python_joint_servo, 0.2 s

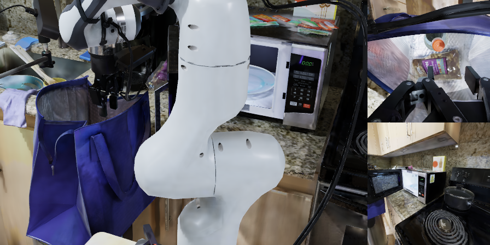R joints 30 2 21 -128 -1 131 -35, 340 414 153, 1 1 -100, -100 4 -1, 46. Camera -672 -235 764, 81 34 -48, 40 -92 1
arm.servo_j([0.523, 0.032, 0.358, -2.227, -0.024, 2.295, -0.614])
arm.gripper.move(0.046)

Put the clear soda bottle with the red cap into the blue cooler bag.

arm.servo_j([0.516, -0.054, 0.352, -2.119, 0.015, 2.086, -0.667])
arm.gripper.move(0.078)
